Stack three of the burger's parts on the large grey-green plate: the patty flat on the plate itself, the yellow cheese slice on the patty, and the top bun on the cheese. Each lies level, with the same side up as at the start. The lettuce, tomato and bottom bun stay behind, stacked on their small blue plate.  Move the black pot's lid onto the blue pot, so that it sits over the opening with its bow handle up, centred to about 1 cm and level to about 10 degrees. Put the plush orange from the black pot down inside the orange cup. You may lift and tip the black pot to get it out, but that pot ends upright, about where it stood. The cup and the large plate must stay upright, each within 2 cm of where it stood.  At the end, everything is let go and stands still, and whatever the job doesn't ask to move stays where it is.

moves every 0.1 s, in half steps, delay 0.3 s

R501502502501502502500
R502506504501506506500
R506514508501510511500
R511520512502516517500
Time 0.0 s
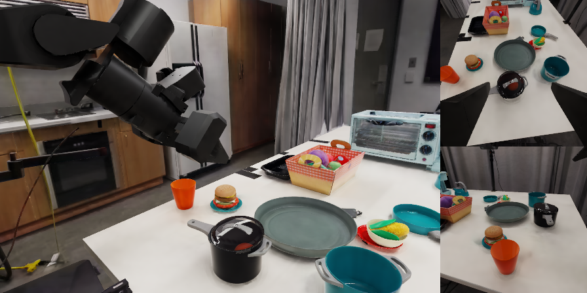C515 R493531351559565548561502421086

R515526515502522521500
R515532519502528526500
R516538521502532526500
R516544526503536528500
R516546526501540527500
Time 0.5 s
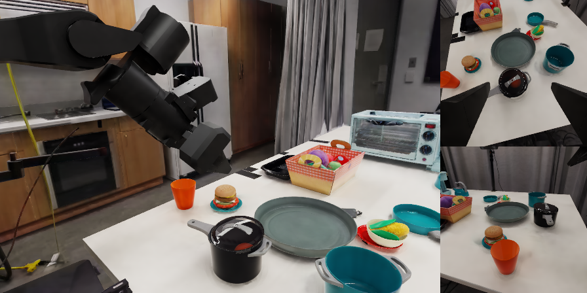C515 R495536354556572541550511414086

R516550526498542526500
R512550527499542523500
R511552526499544519500
R509554525498542517500
R508552523496542514500
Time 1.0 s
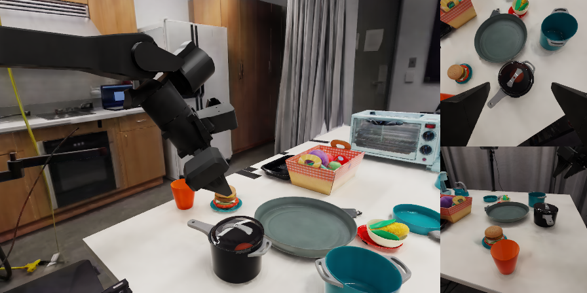C515 R499549361548585521511518402086

R505550522494540510500
R504544520494536506500
R502540517496532505500
R500536513495528503500
R501528511496522500500
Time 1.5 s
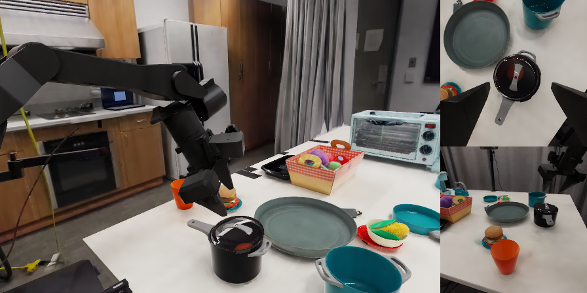C515 R500561366543590502478513403086

R500520509497516499500
R500512504498510501500
R501504502
hold
hold
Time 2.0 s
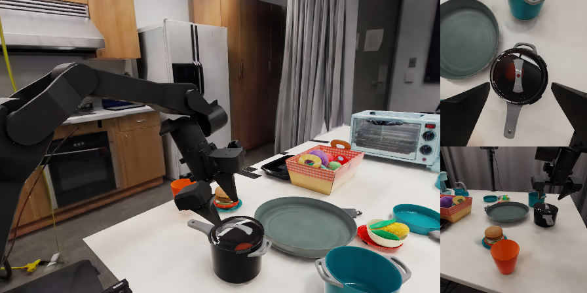C515 R500569369541591490459509409086

hold
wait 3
R506510499500500500461
R511520499500500500461
R511526499500500500475
R508520502
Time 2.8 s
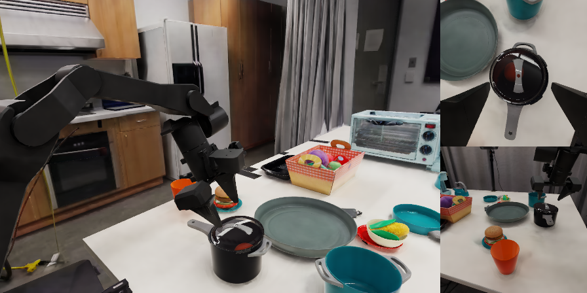C515 R501569370541591489458509410071

R507518501500500500493
R508516498500500500481
R506516499500500500495
R504512500500500500507
R504508500
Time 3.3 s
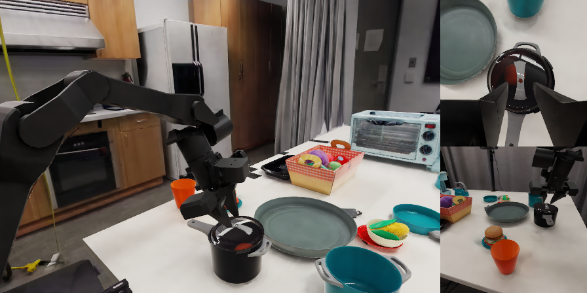C515 R503575369541590489457509410023

R502508499
R502506499500500500470
R500502500500500500470
R500500500500498500485
R498500501500498500491
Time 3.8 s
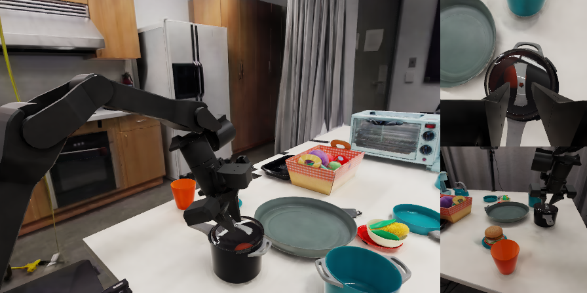C515 R504577369541590489457509410023

R498500501500500500491
R498500501500500500491
R502488499
R499476498
R500476500
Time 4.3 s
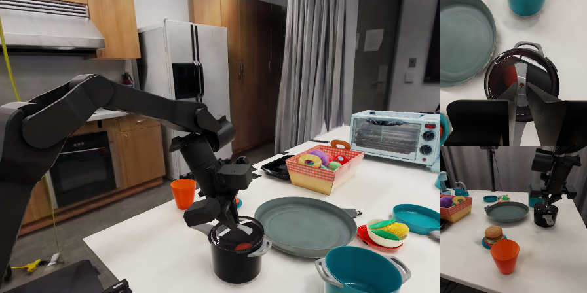C515 R504577369541590489458509410009

R500476500
R500472500
R500480500
R500494500
R500498500
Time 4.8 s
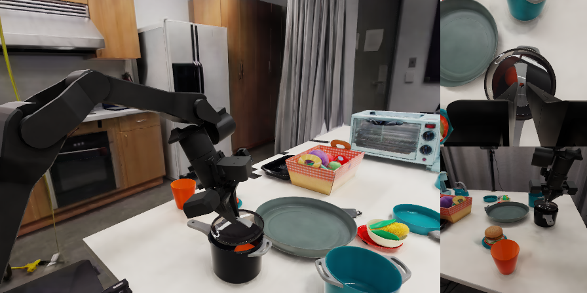C515 R504572369541590489458509410009

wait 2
R504500498
R516498496500496500491
R535498493499490503491
R552500488497486504491
R568498482497482504491
R579500474496480502491
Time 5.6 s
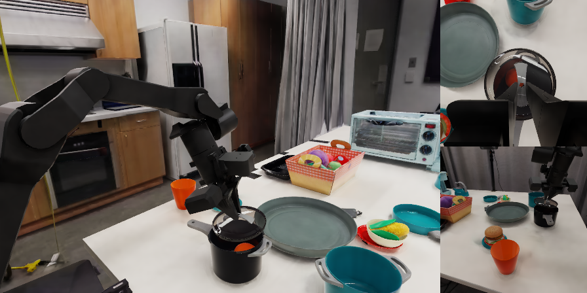C515 R506571368541591490459508409009

R589498466496476502491
R592498460496474500491
R593498453496474500491
R592498447495474498491
R587496442495474496491
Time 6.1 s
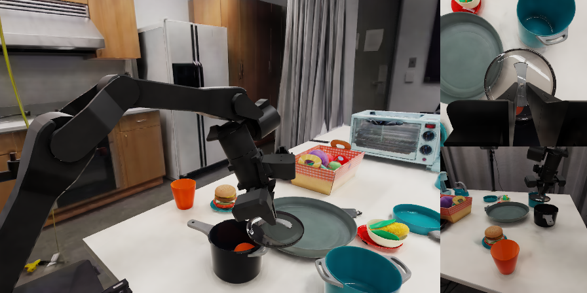C515 R527571361539592496478505403009

R578496443494476494491
R568498445494480494491
R556498452495482496491
R541498462496486497491
R524500478497492499491
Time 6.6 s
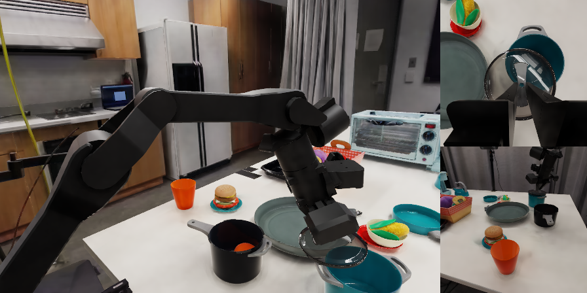C515 R548571346542591501498501400009

R510500493
hold
hold
hold
hold
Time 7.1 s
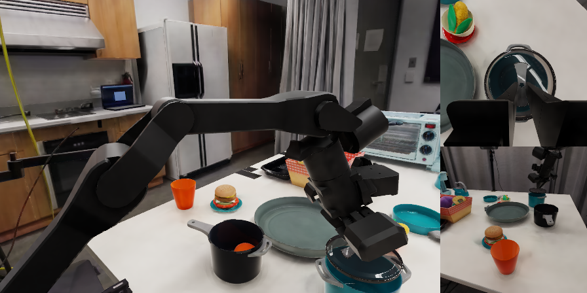C515 R553571341543590502505500400009

hold
R503510501
R504518503
R504524503
R504520503
R504518503
R502512504
R501510502
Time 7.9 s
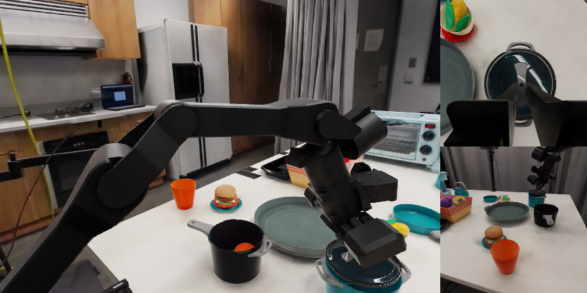C515 R554574342543590502505500400009

R502504499
hold
R501500502500500500519
R501500502500500500519
R500500500500500500518
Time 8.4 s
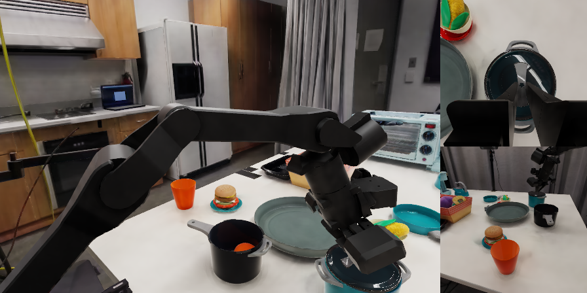C515 R554576342543590502505500400009

hold
hold
hold
hold
hold
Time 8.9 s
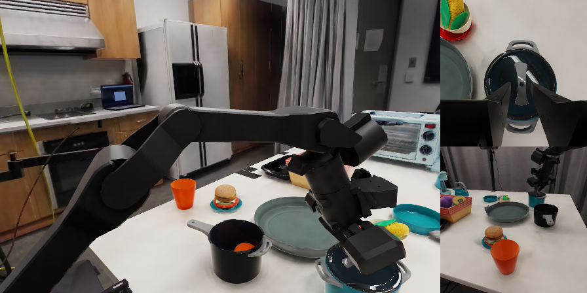C515 R554577342543590502505500400028

R495490498500500500515
R488478495500500500515
R486478496500500500508
R486480496498500501510
R487478493500500500512
R491484496500500500507
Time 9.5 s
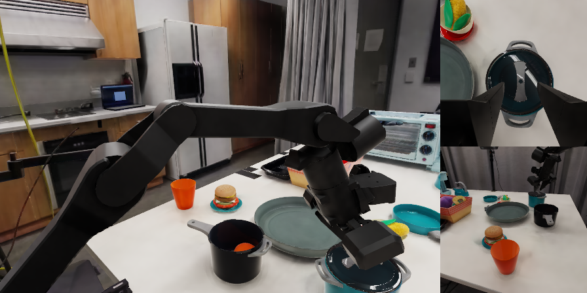C515 R553574342543590502505500400044

R497494499
hold
hold
hold
hold
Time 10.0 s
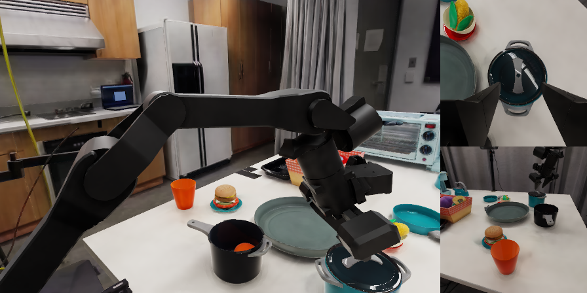C515 R551570341543590502505500400056

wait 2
R489502513501496502500
R459502542500488504500
R418510575498476508500
R380514598497466511500
R354520600498462513500
R346522585496462514500
R351524566497466511500
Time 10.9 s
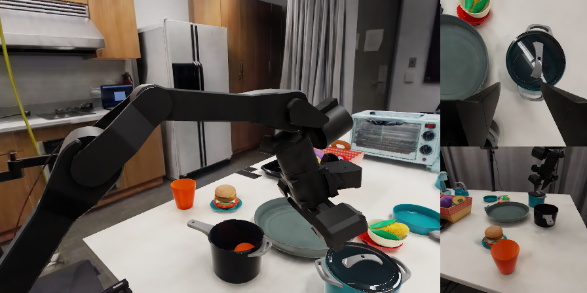C515 R537572354537593506518499402056

R377520541496472509500
R423514521497482506500
R470506507499492503500
R496498500
hold
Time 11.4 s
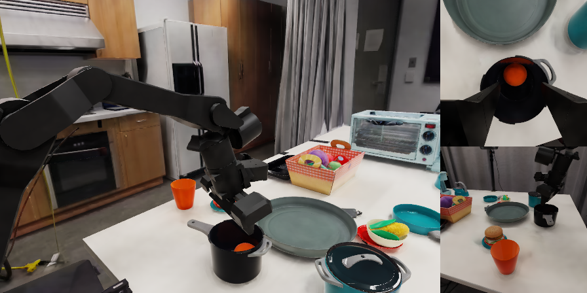C515 R504576369526596513544500410056

hold
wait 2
R503512501498504501500
R506524503499506503500
R506530503499508503500
R508530502499508503500
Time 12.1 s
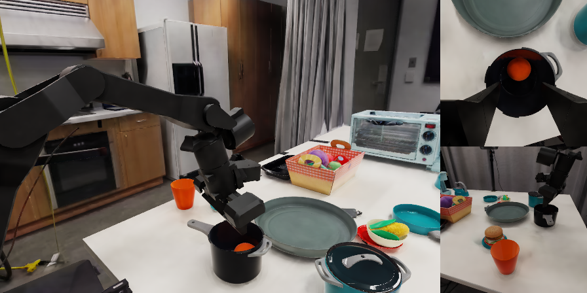C515 R504576369526596513544500410056

R505520502499506503500
R505520502
R508524502
R508530502498502501500
R507530501
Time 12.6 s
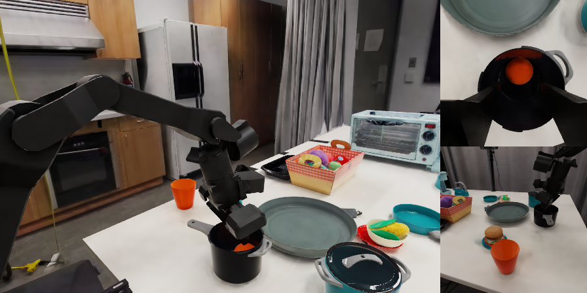C515 R505583369524596511539500408056

R506530503
R506528503501502502500
R505524502
R505524502500502500491
R506526503500500500491
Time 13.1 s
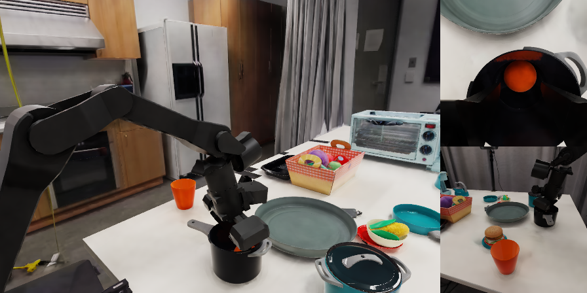C515 R507589370524597510539500408056

R506528503
R504520503
R503512501
R500506500
hold
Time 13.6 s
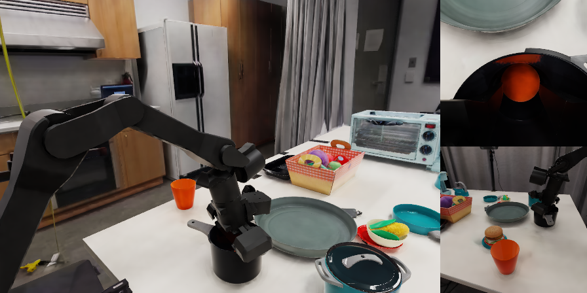C515 R508595370524597510537500407048

R500502500498500501486
R500502500500500500486
R500500500500500500494
R498502501500500500495
R501500502500500500495
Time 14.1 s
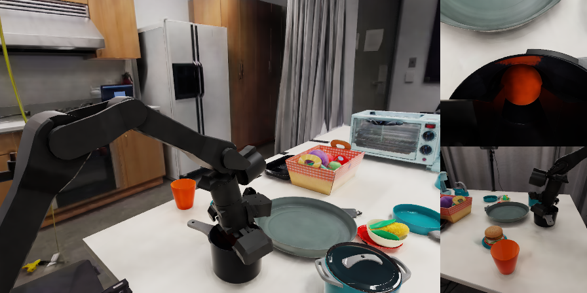C515 R509596371524597510537500407040

R502500499500500500505
R497488499
R494478497
R491470496
R494468497
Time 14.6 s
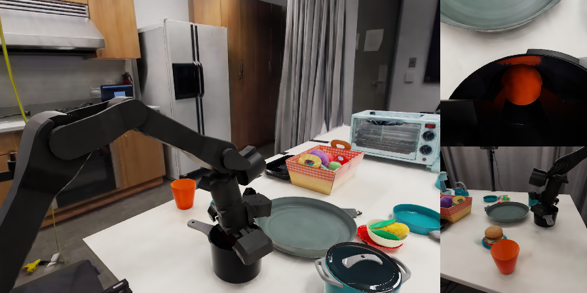C515 R508596370524597510537500407040

R494470497
R492470498
R492468498
R494468497
R495468498
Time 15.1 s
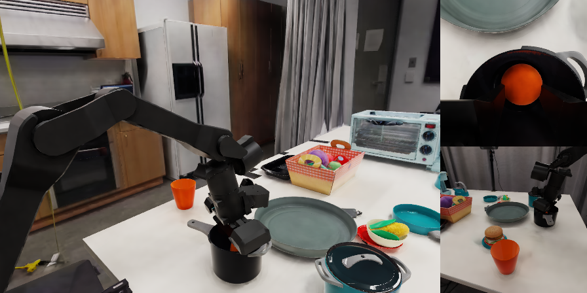C515 R507590370524597510538500407040

R494470497
R494470497
R494468497
R495480498
R495480498
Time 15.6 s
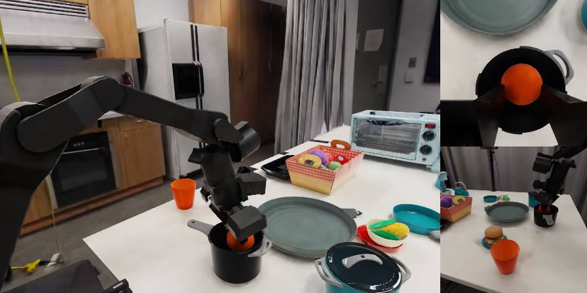C515 R505582369523597510538500407040

R494474497
R494468497
R494468497
R496480497
R497490499
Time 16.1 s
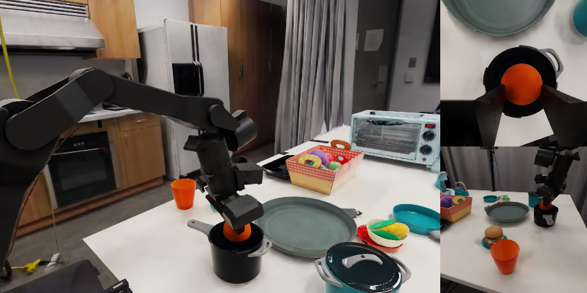C515 R503576368523597510538500408040

hold
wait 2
R497498520502494499500
R488496575506476494500
R467494642510452488500
R436492695514432484500
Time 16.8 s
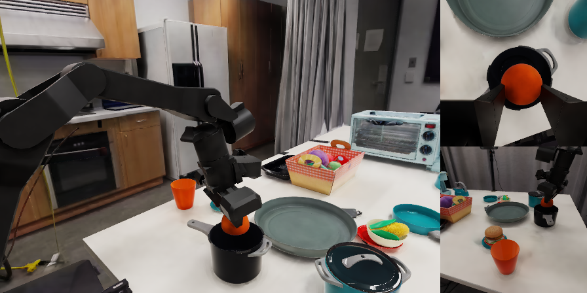C515 R503573369524597510538500408040

R400490721519422481500
R371490721522420482500
R358494693520426482500
R370496647517440484500
R411496588512462489500
